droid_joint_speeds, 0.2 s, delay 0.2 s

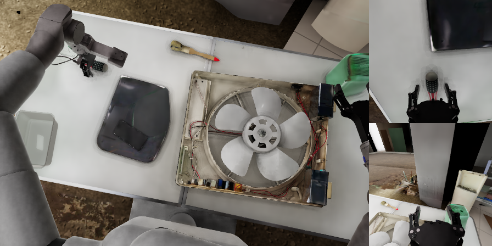R joints -16 28 28 -126 27 40 24, 464 -333 314, 93 25 -26, 26 -97 -1, 70. L joints -83 38 127 -46 -23 -7 -56, 509 403 20, 0 0 -100, -99 14 0, 69. Camera 159 20 1019, 20 4 -98, 19 -98 0

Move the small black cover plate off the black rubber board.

[0.00, 0.00, 0.00, 0.00, 0.00, 0.00, 0.00, 0.00, -0.14, 0.09, 0.00, -0.17, 0.03, 0.05, -0.08, 0.01]
